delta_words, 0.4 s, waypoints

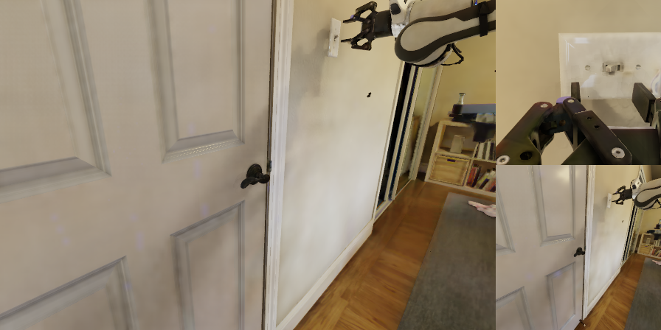R 341 -173 964, -64 1 77, 1 100 -1, 55. Camera 382, 0 32 95, 100 0 0

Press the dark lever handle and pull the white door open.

R left 59 down 116 near 133 tipnear 18 ccw 3 tipright 13 close 1
